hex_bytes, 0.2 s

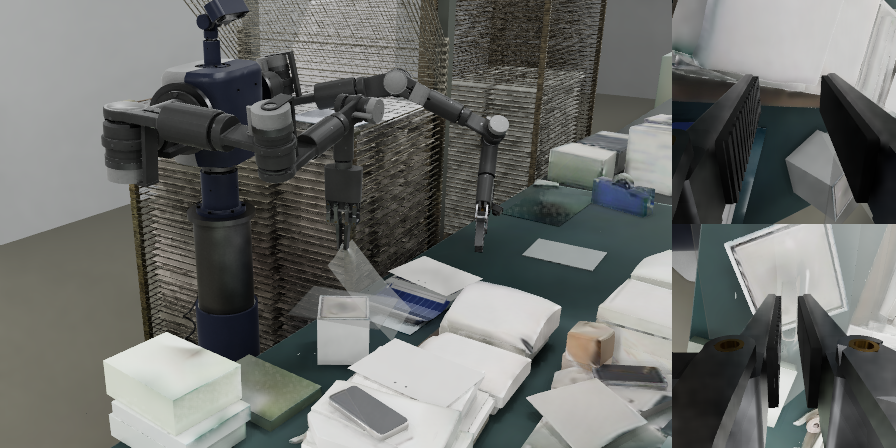R 17 654 1658, 0 100 1, 94 0 -34, 8. L 389 736 1852, -18 71 -68, -19 -70 -68, 32. Camera 951, 0 34 94, 100 0 0

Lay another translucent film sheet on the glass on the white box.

7FF7A3853800800800FFF8008008008008008008D9
